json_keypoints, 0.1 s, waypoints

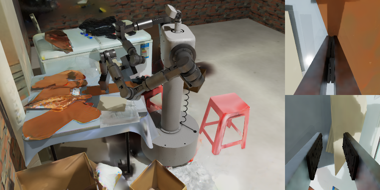R 401 -256 45, 52 -65 -56, 35 -43 83, 27. L 509 52 25, -3 -17 -98, -17 -97 17, 0. Camera 408 1623 1056, -8 -82 -56, -99 10 0
{"right": {"points": [338.5, -178.3, 111.3, 393.0, -245.8, 25.2, 409.4, -265.9, 63.9]}, "left": {"points": [512.8, 72.6, 143.7, 507.2, 42.5, 27.2, 510.6, 61.9, 23.7]}}

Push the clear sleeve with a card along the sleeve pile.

{"right": {"points": [338.5, -177.0, 113.1, 393.3, -244.1, 27.0, 409.6, -263.9, 65.1]}, "left": {"points": [506.3, 128.4, 144.6, 500.7, 98.0, 28.3, 504.2, 117.4, 24.8]}}
